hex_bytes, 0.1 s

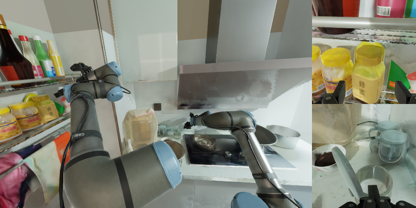R 257 635 1100, -86 50 7, 8 1 100, 1. L -489 98 572, -94 33 -6, -7 0 100, 71. Camera 757, -2 30 95, 100 6 0

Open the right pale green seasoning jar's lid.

7D27A47D5800800800FE88008008008008008002D2
